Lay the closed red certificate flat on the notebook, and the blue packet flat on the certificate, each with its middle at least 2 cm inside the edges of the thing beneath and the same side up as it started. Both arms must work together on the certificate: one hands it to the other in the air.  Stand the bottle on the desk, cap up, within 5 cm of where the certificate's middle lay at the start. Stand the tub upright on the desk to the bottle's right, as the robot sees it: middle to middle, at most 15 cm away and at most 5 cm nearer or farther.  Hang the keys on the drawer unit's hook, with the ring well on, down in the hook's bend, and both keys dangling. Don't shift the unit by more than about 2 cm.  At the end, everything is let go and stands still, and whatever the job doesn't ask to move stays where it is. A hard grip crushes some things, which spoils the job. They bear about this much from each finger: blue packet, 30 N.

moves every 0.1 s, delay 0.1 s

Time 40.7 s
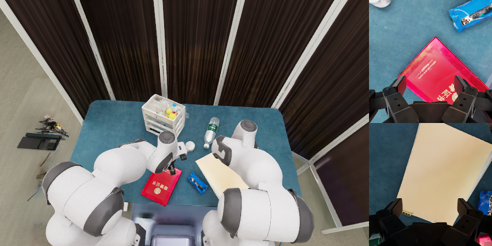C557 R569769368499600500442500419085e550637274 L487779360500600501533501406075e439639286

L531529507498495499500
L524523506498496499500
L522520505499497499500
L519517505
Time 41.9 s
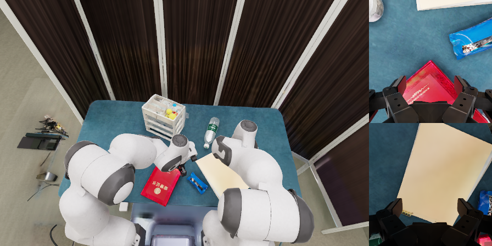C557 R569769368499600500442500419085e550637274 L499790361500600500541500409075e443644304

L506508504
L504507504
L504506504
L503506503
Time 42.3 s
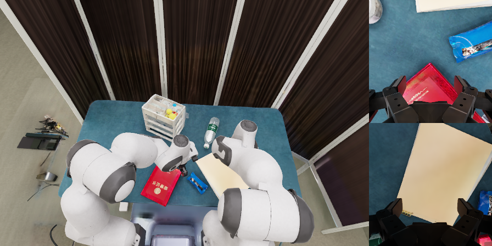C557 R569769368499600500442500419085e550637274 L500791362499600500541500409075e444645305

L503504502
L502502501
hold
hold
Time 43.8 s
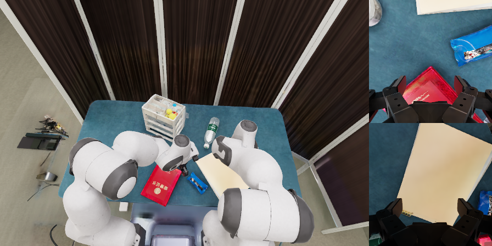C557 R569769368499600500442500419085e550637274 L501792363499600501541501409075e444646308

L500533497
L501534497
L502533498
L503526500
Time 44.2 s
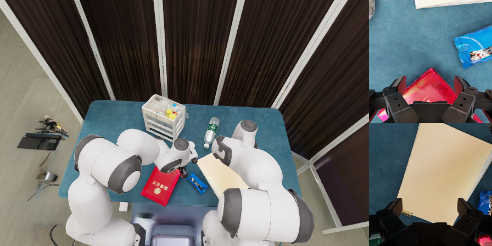C557 R569769368499600500442500419085e550637274 L500799362499600501541501409075e446649313

L504520502
L499513501
L493509499
L487506495
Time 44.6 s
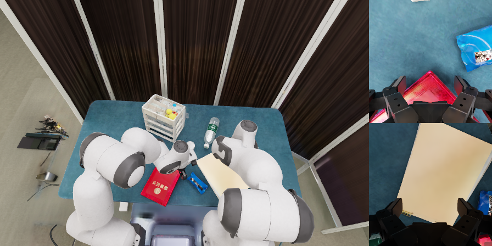C557 R569769368499600500442500419085e550637274 L500804361499600500541501409075e448652316

L483505490
L479504483
L476501478
L472500472
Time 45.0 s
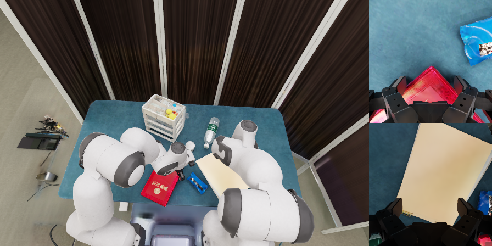C557 R569769368499600500442500419085e550637274 L497806360500600501542501409075e447651316

L469500469
L468500467
L467500467
L467500467
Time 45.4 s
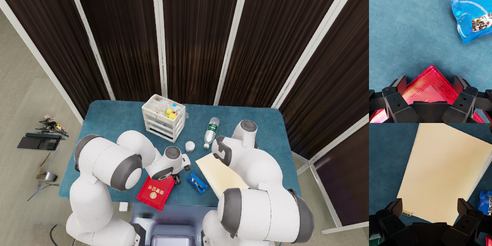C557 R569769368499600500442500419085e550637274 L491806354500600501541501409075e446649313

L467500467
L470500470
L472501473
R494500498499502504470 L479501480
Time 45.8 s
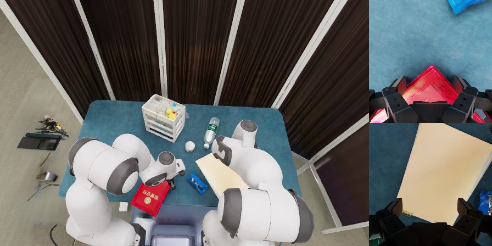C557 R569769368499600500442500419085e550637274 L484805347500600501541501409075e444647309

R488500497497505508470 L485501486
R480499495495508513474 L493486493
R475498494493510517483 L498472496498499500500
R478497496493508516492 L500468499
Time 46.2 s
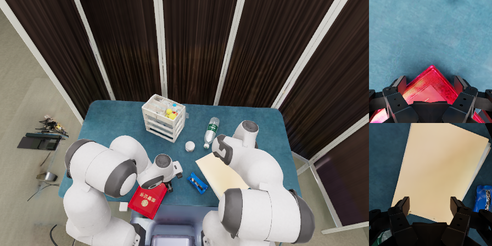C557 R567769367493600499437495423059e551637274 L481805344501600500542500409075e443645306

R477496499493507518500 L487462502498496496480
R475496500493507520500 L475460501497492492480
R478497502494505517500 L472467499496492492483e498485438
R476497503494506518500 L463467497495489488492e496487435
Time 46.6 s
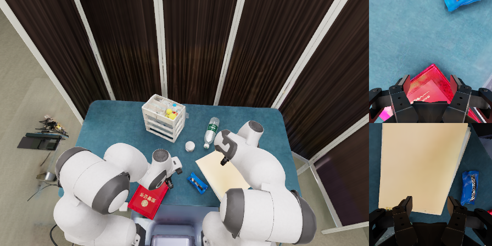C557 R561768364478597495430481431055e552637274 L481796345505600497547495412059e440641296

R472498503493507520500 L460465497494487485500
R477498504495505517500 L470472497496491488500
R476498504494506519500 L470472498496490487500
R473498504494507521500 L470471498495488485500
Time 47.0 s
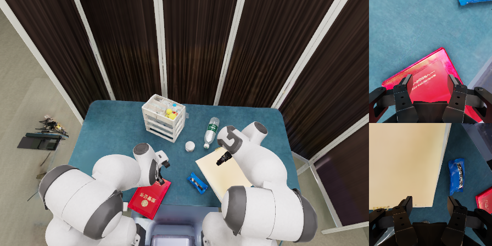C557 R555768363464593494428468439055e553637276 L470789346517598493557484420055e438638282

R478498505495505518500 L478478497496491487500
R476498505495506519500 L475477496496490485500
R473497505495507521500 L474478494495488483500
R468496504494509524500 L471479490494485481500
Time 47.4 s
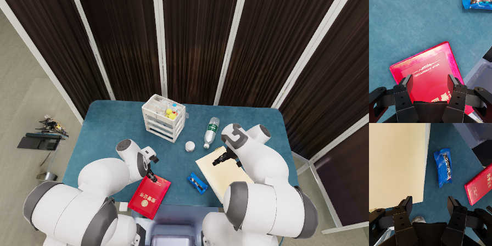C557 R549768362450586493428454448055e554637278 L462783346529595490564473428055e435637274

R467496504494510525500 L468480489494483479500
R468496505494511526500 L470485486494483479500
R468496505494511526500 L472489484494483478500
R468496504494511526500 L475495481495483478500
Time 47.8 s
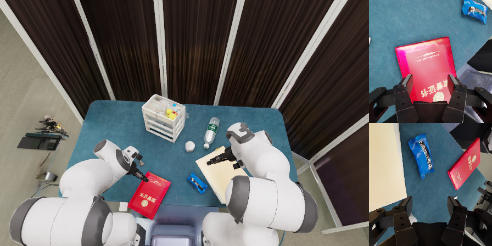C557 R540767361432573495434436461055e556638282 L451779342546588489570456444055e432637270

R468496504495511525500 L476500479495482478500
R468497503495512525500 L477506476495482478500
R468496503496512525500 L478512474495482478500
R469496503496513525500 L478517473495482478500
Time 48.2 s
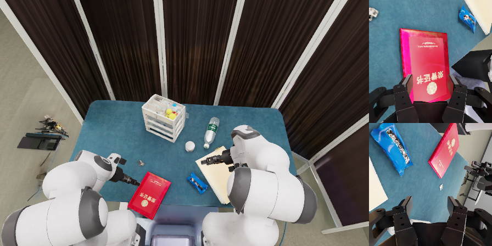C557 R531766360417556500446420475055e558639287 L441779335563577493570440461055e428637271

R470495503496513525500 L477520473495482478500
R479496505499510519500 L484516482496487483500
R480496505499510519500 L483517482496487483500
R478494506499511520500 L481518482496487482500
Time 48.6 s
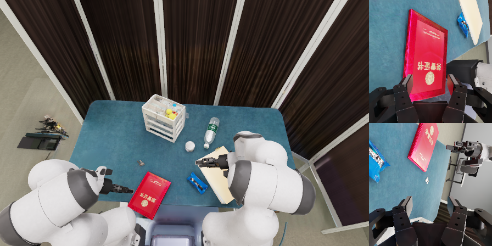C557 R523766358408539507460409487055e559640293 L435784326576565500564426478055e421638281

R483494507500509517500 L483514488498490485500
R481495507500510518500 L478517484497489484500
R480495507500512519500 L477518482497488484500
R483495508501510517500 L480515485498490486500
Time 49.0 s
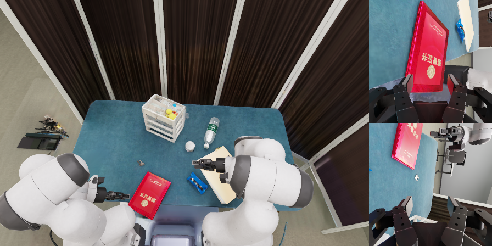C557 R517765357404526514473404494055e560641297 L430788320583556507556418491055e412641291

R483497507501510516500 L480516484498490486500
R484497509501509515500 L481515486498491487500
R485496510501509514500 L482514487499492487500
R486496510502508513500 L483513489500493488500
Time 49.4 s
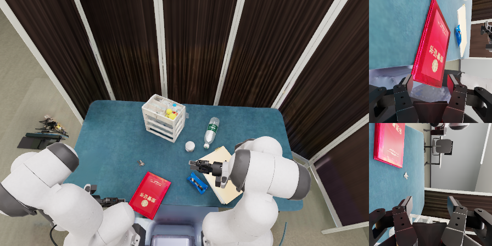C557 R512764356403514522486401500055e561643303 L425792314587547514547412502055e401646300

R490496510503507510500 L488510494501495491500
R492496510503506509500 L490508495502496492500
R493496511504506508500 L491506497502497493500
R493496511504506508500 L491505498503497493500
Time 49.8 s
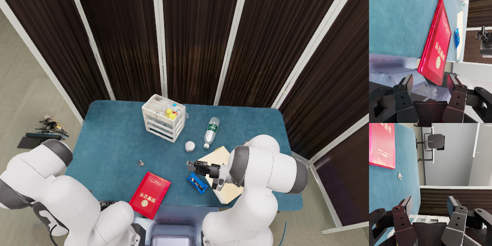C557 R510764356404507525493400504055e562645306 L422795311589542518541409507055e393652306

R493496511504506508500 L490505498503496494500
R493496511504507508500 L491505497503496494500
R493496511504507507500 L491505497503496494500
R494496511504506506500 L492504498504497495500
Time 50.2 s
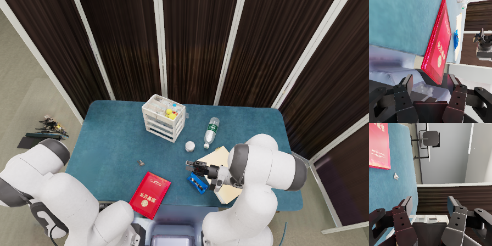C557 R508764356404503528498400505055e562646309 L420796309590539520537408511055e389655308

R496496511505505505500 L494503500504498496500
R498496512505504504500 L495501502504498496500
R499496512506504504500 L497500504505499497500
R499496512506504504500 L497499504505499497500
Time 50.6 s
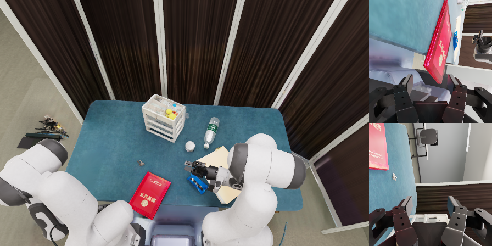C557 R507764356404502529500400506055e562647310 L419797308590537521535407512055e387657309

R499496512506504504500 L497499504505499498500
R500498511505503503500 L497500504504499498500
R501499509503502502500 L498501503
R502500507 L499501502
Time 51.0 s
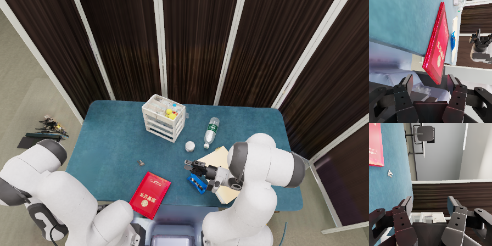C557 R506763357405498532503400502055e562647311 L418797308591535523533406509055e385658309

R502500504 L500501502
L501501502
L501500503
L501500503
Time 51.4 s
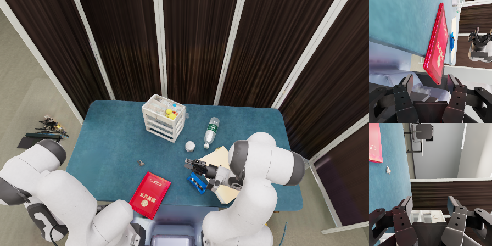C557 R507763359406497533504400501055e563648313 L418797308591534523532406508055e384659310

L501500503
L501500502
L500500502
hold
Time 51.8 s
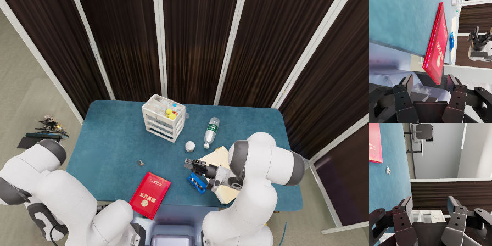C557 R507763359406497533504400501055e563648313 L418797308591533523532406508055e384659310

hold
hold
hold
hold
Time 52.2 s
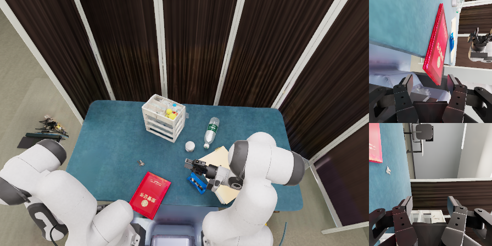C557 R507763359406497533504400501055e563648313 L418797309591533524532406508055e384660310

L510505503499497501500
L519511506499494501500
L526515506499493501500
L530517503500494500500
L528516501500497500500
